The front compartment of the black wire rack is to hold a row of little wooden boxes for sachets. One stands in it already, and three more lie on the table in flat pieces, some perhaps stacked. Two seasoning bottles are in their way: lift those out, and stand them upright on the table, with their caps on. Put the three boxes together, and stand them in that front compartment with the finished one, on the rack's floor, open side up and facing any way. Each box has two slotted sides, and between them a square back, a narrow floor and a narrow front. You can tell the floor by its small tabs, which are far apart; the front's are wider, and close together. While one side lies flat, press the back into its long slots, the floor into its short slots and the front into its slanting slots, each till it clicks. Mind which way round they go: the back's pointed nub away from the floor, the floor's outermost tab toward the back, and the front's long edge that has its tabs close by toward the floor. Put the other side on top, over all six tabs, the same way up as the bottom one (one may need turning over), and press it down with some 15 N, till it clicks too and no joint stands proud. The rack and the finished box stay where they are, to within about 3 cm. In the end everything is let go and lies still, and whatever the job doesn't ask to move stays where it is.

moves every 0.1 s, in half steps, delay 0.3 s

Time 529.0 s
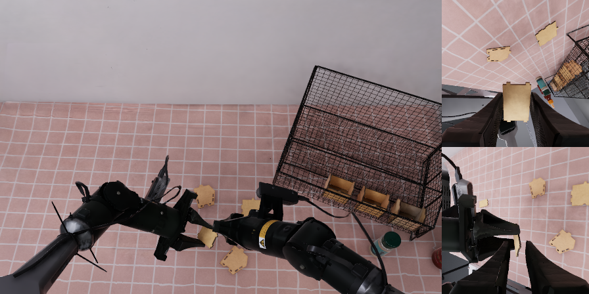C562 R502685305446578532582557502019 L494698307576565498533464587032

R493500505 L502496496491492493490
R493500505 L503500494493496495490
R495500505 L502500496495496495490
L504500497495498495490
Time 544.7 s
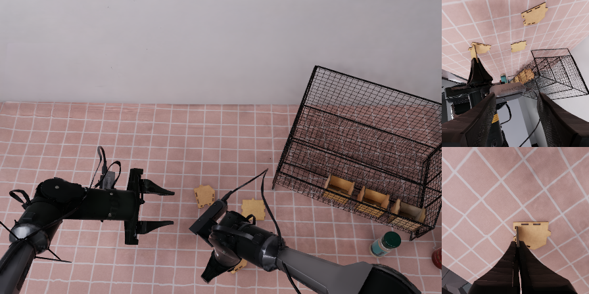C562 R506721297500600499567500575002 L478689316581557515502472596050

R513514495497500494499
R536540484490500483499
R557564475483500474499
R583590462477500461499
R605616452470498452499
R603610452470498452499
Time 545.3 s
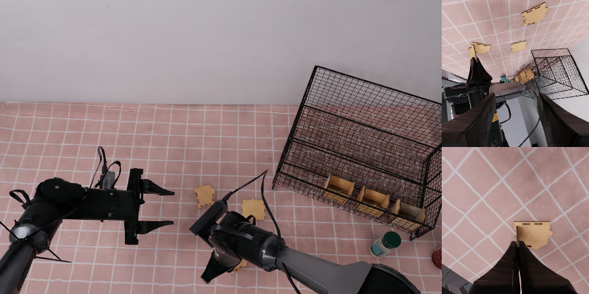C562 R506722296500600498567501574002 L478689316581557515502472596050

R605612450470500452499
R603612452470500452499
R601612452470500452499
R598612454470500452499
R596612453469500454499
R598612454471500454499
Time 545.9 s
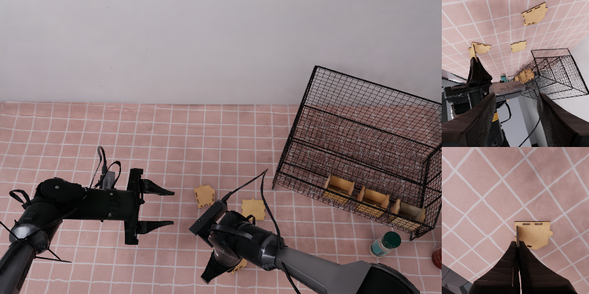C562 R506722296501600498567501575002 L478689316581557515502472596050

R598612454471500454499
R601610450473500454499
R603610448473500456499
R603610446473498456499
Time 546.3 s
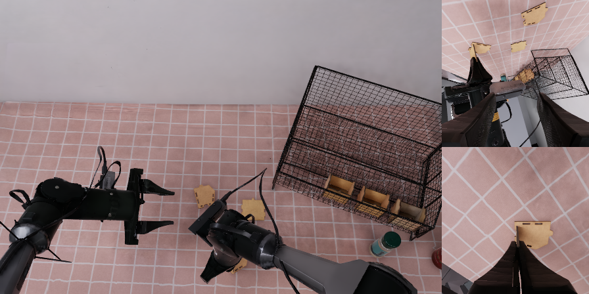C562 R506722296501600497567501574002 L478689316581557515502472596050

R605608444473498456499
R610608443473498454499
R610606441475498455499
R590586453480498463499
R571566462485498472499
R537530480492498485499
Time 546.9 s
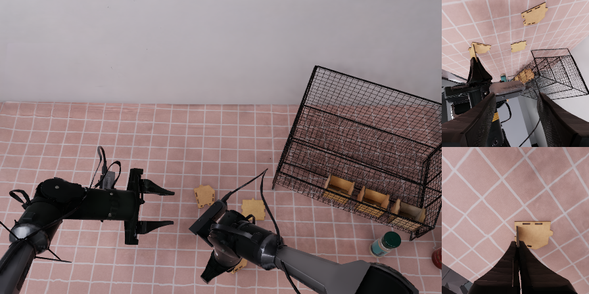C562 R506722296500600498567501574002 L478689316581557515502472596050

R502494498500498498499
R498488502502498498499
R496488502500500498499
R498490500
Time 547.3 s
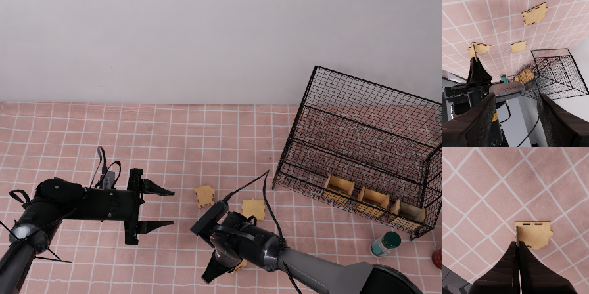C562 R506722296499600499567502574002 L478689316581557515502472596050

R498492500
R500494500
R500494500
R500494500
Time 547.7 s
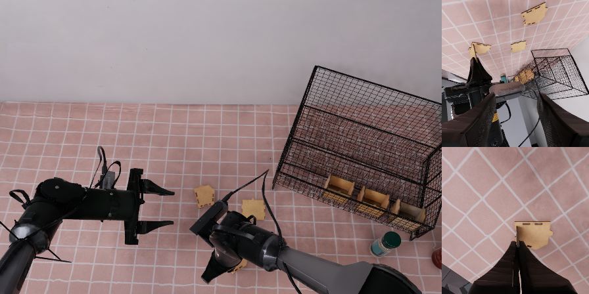C562 R506722296499600498567502574002 L478689316581557515502472596050

R500494500
R500494500
R500496498
hold
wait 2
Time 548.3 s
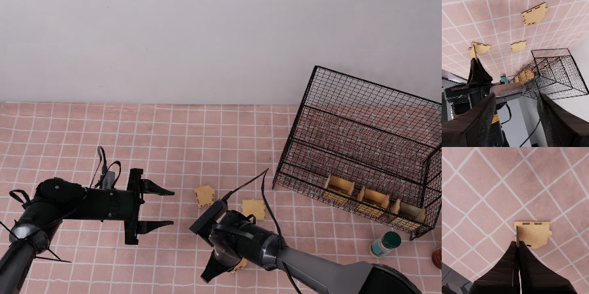C562 R506721296500600498567501574002 L478689316581557515502472596050

hold
R500496502
R500492502
R498486500
R496480498502500502499
R495480495
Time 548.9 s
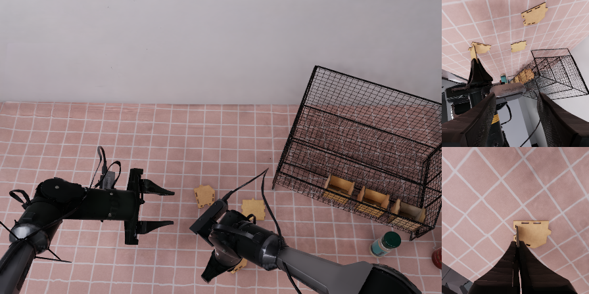C562 R506721297500600498567501574002 L478689316581557515502472596050

R491480495505498505499
R493484495505498505499
R494488497
R496492500
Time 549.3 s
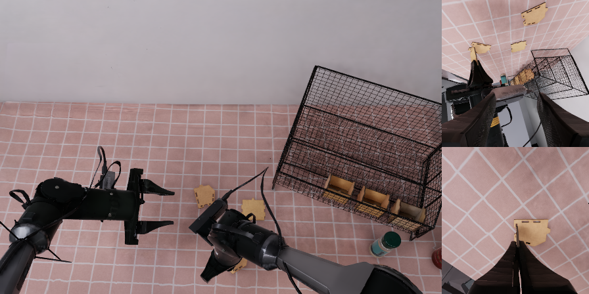C562 R506719296501600499567501574002 L478689316581557515502472596050

R498494500
R498494498
R498494498
R500496498
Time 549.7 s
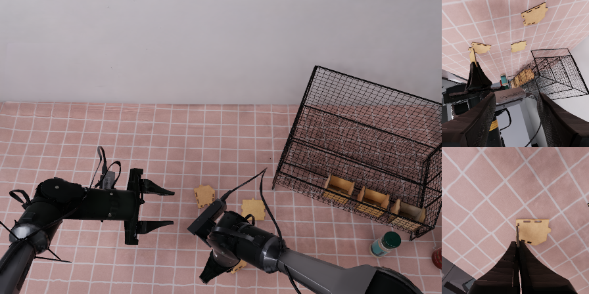C562 R505718296500600500567500575002 L478689316581557515502472596050

hold
hold
hold
hold
hold
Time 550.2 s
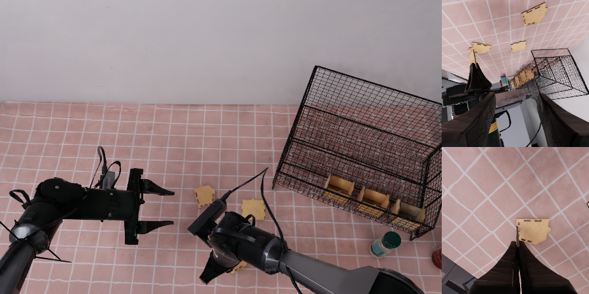C562 R505718296500600500567500575002 L478689316581557515502472596050

R500498502
R502498504
R503496504
R505494507
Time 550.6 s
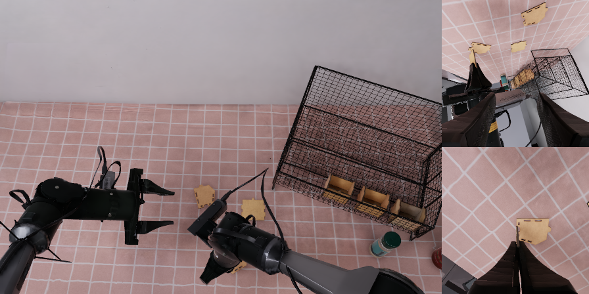C562 R505717296499600500567500575002 L478689316581557515502472596050

R505498507
R505502507
R503512506500502500499
R503520508
R503524508
R503524506
R505522505500500500499
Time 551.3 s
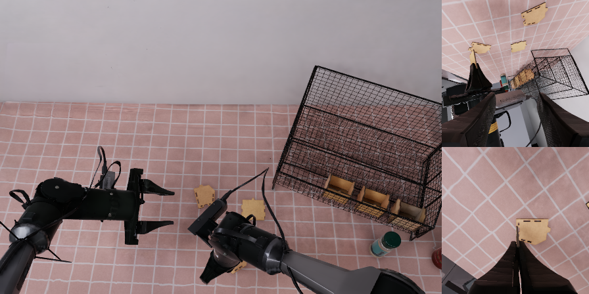C562 R505718296498600501567500575002 L478689316581557515502472596050

R505522505
R505518505
R505512507
R505510505
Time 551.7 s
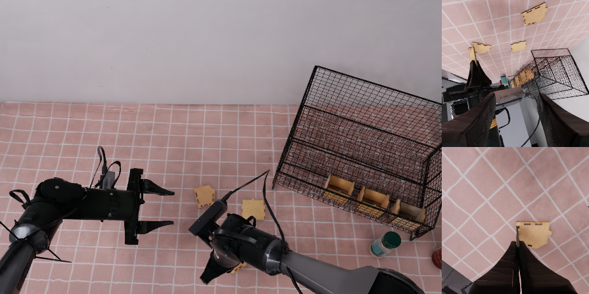C562 R505720296497600502567501574002 L478689316581557515502472596050

R505510505
R505510505
R505510505
R506508503
R502506502
hold
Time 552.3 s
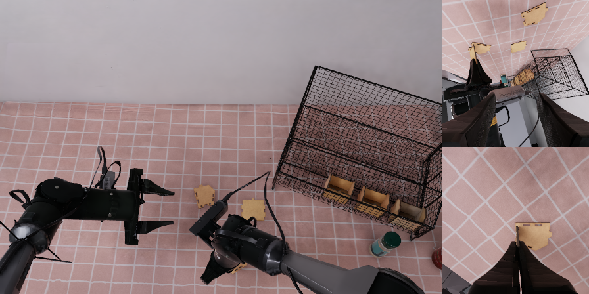C562 R505721297497600502567501574002 L478689316581557515502472596050

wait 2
R506508499497500496499
R515514496495500491499
R538540482488500480499
R560564471481502472499
R584590456475502461499
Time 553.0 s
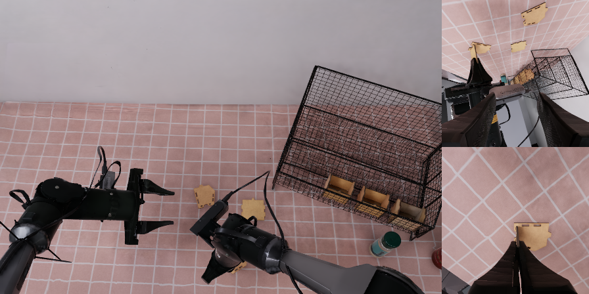C562 R506721297498600501567500575002 L478689316581557515502472596050

R608614443466502450499
R607608447468502450499
R607608447468502450499
R605606446468502450499
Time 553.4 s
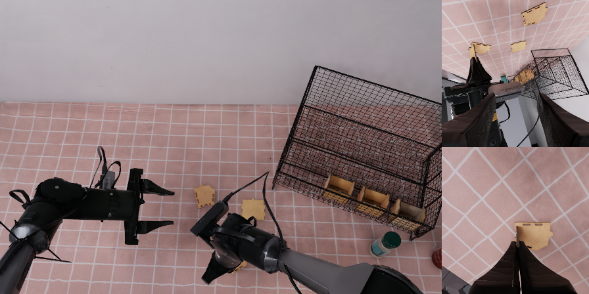C562 R506722296499600500567501574002 L478689316581557515502472596050

R603606448468502452499
R601606448468502452499
R601606450468502452499
R601606448469502454499
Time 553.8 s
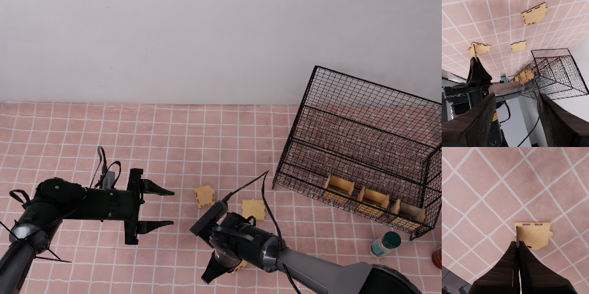C562 R506722296500600499567501574002 L478689316581557515502472596050

R601606448469502454499
R603606446471502456499
R605604444471500456499
R608604443473500456499
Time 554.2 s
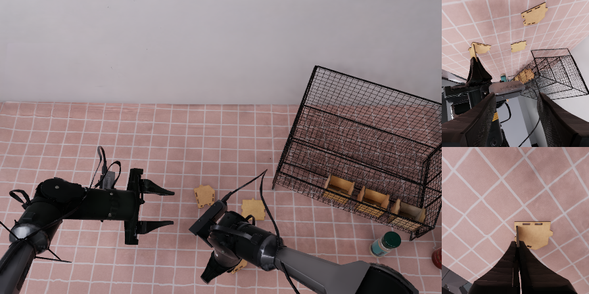C562 R506722296501600498567501574002 L478689316581557515502472596050

R608604441473500456499
R610602439473500456499
R612602437473500456499
R589580450478500465499
R567556462485500474499
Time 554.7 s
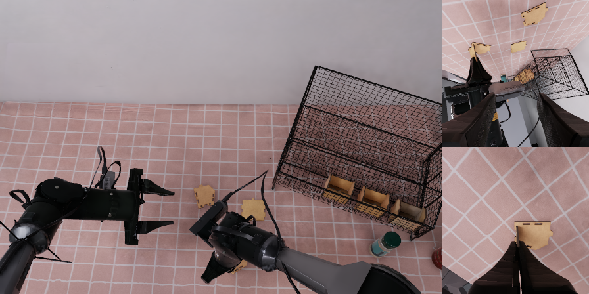C562 R506722296500600499567501574002 L478689316581557515502472596050

R532524482494500487499
R498490500502500502499
R494490501502500502499
R492486503503498504499
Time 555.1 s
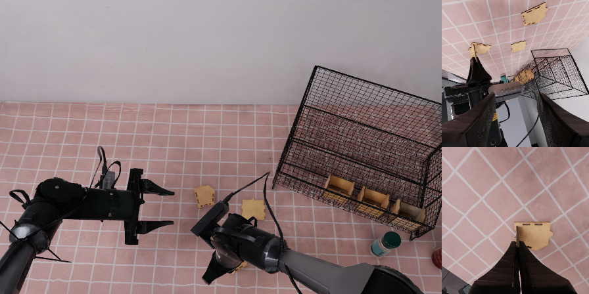C562 R506722296498600500567501574002 L478689316581557515502472596050

R494488501
R494488501
R494488501
R494490501
R494488501
R494488501
R496490500
R498492500
R498494498
R500494498
R500496500
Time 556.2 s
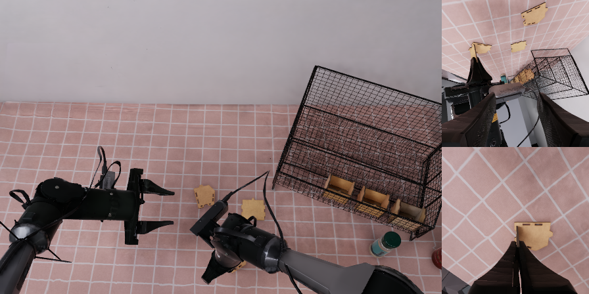C562 R506722297498600501566501575002 L478689316581557515502472596050

hold
hold
hold
R500504500
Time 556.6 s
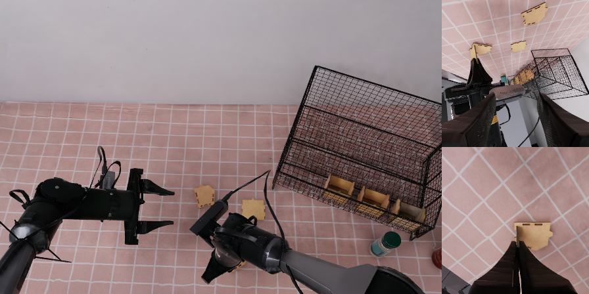C562 R506721297497600501566501575002 L478689316581557515502472596050

R502508502
R502508502
R504510502
R502510502
R502510502
R502510502500502500514 L510508503509514505526
R502510500500502500510 L519516506521530513526
R504496500500502500506 L539532511540556523514
R506480499 L551548514553574529500
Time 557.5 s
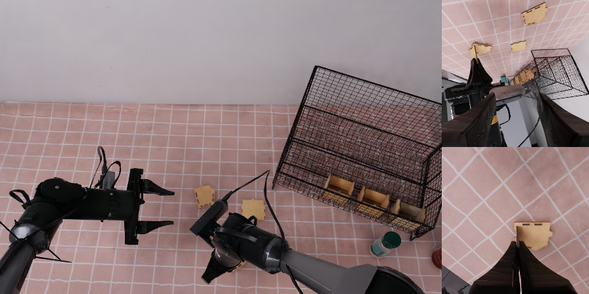C562 R506721297497600501566501575005 L478689316581557515503471596062

R508458497 L558558517563586532500
R508438497 L558560519567590530500
R531422496500506500500 L558560519567592526500
R555416493502510504500 L558558519568592524500
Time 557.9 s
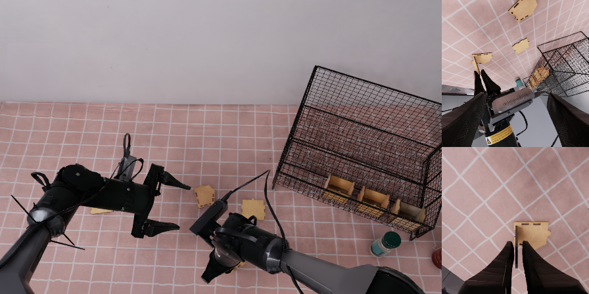C562 R505720297496600502566501575012 L484693318577563504534454582076

R586418490505516509500 L558558519568594522500
R604424486509520511500 L558558521568594520500
R597440484509520511500 L560560523570598519500
R581452484507518511500 L562562524571602517500
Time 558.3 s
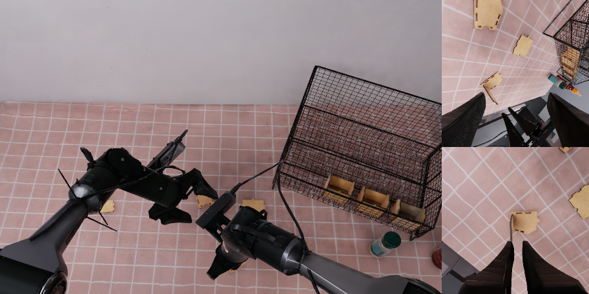C562 R512706297493600505569501572012 L496702321565575491575439526076

R550474488503510506500 L564562524571602515500
R525490491 L561560526569600514500
R509500493 L561560526565598512500
R505504493 L561558526565598512500
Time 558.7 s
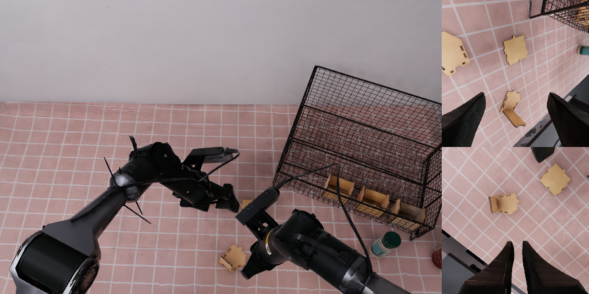C562 R525696296487598512576502565012 L506711324552584487575447459076

R505502493 L561558526563600514500
R505502493 L561558526563600514500
R503502494 L552550522553584510500
R502502496 L540542519543568509500
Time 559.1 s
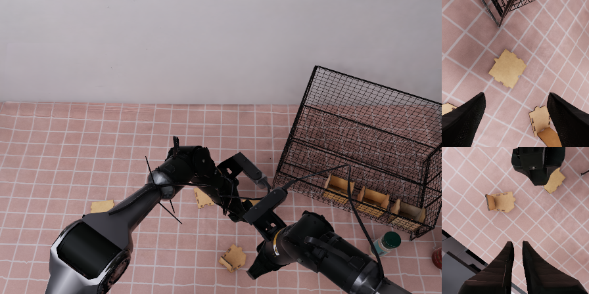C562 R526696295487598512576502565012 L517719327542590492539474412076

L523526513526540505500
L511514509514520504500
L503508506506508503500
L501508506
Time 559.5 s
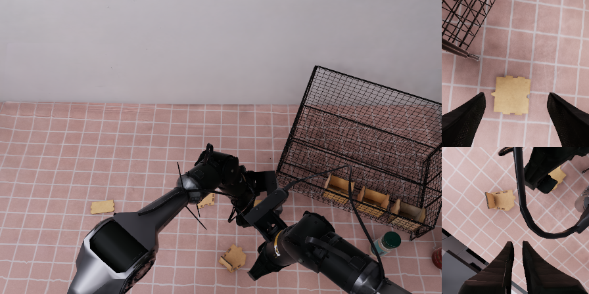C562 R527696295488599511576502565012 L524726329536593497502496400076

L500508504
L498510502
L498508502
L500504502
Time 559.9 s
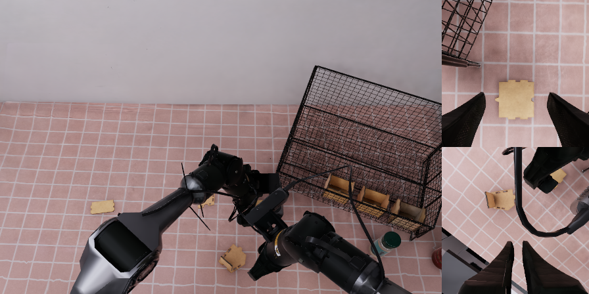C562 R527696295488599511576502565012 L525726330535594498497499400076

hold
hold
hold
hold
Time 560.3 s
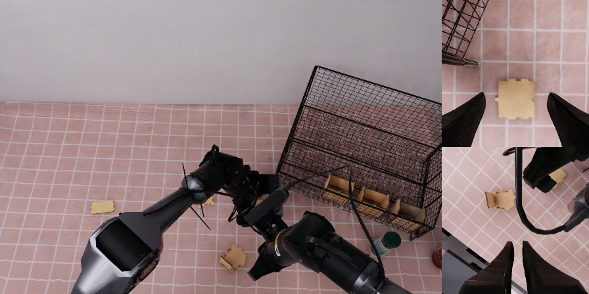C562 R527696295488599511576502565012 L524727330535594498497499400076

L498506502500498498500
L498514504
L496524503500498496492
L496534500498498496492
L496530500496496498495
L496524500496496498500
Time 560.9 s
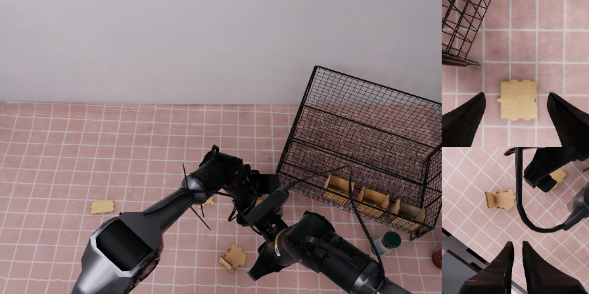C562 R527696295488599511576502565012 L525728331535594500496501400074

L496512498
L498508498
L498504498
L498504498
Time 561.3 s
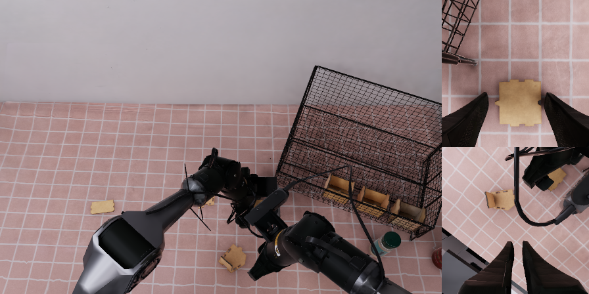C562 R527696295488599511576502565012 L524732331536593500496501400069

L498504498
L498504498
L496504498
L498504498
hold
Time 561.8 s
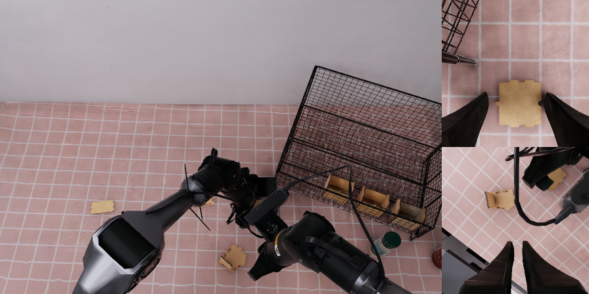C562 R527696295488599511576502565012 L524732331536593500496501400069

hold
hold
L498500500500500500480
L500500500500500500480
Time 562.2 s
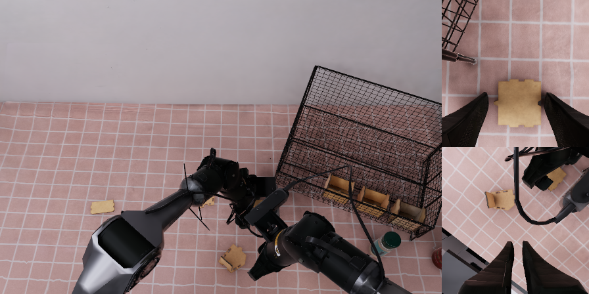C562 R527696295488599511576502565012 L524732331537593499497500400069

L498500500500500500489
L498500500500500500491
L498500500500500500491
L498500500500500502491
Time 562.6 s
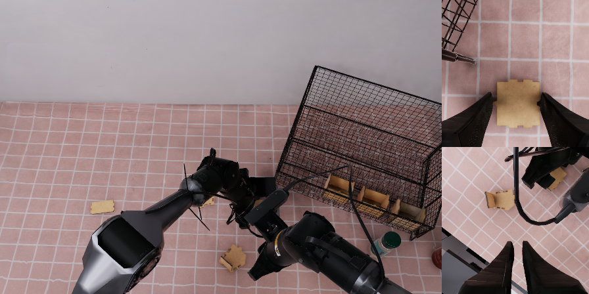C562 R527696295488599511576502565012 L524732331537593499498500400057

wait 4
L500488500
L498476498
L498468498
L500460498
L504462500
L506470501
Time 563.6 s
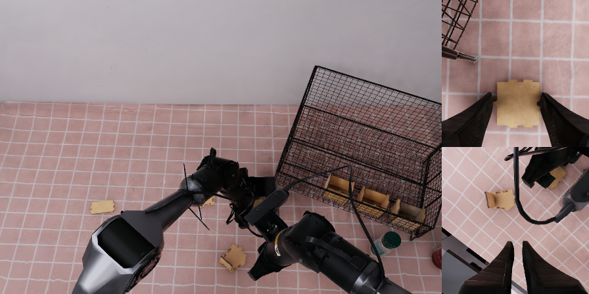C562 R527696295488599511576502565012 L523732331536593499498500400057

L506478503
L504480502
L506480501
L504482500
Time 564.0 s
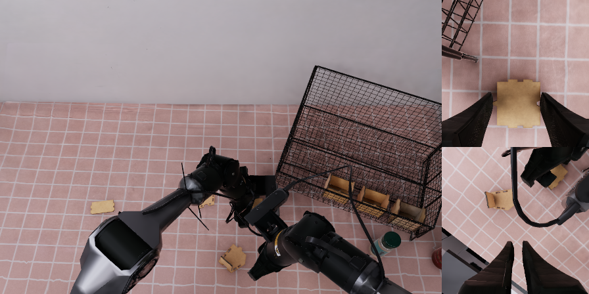C562 R527696295488599511576502565012 L523730330535593499498500400057

L504484500
L504490500
L502494500
hold
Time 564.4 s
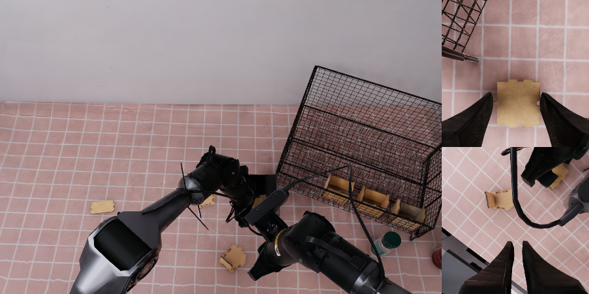C562 R527696295488599511576502565012 L524728331536593499498500400057

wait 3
R510484515503508504500
R522468533505516509500
R543438562512530518500
R556414583517538524500
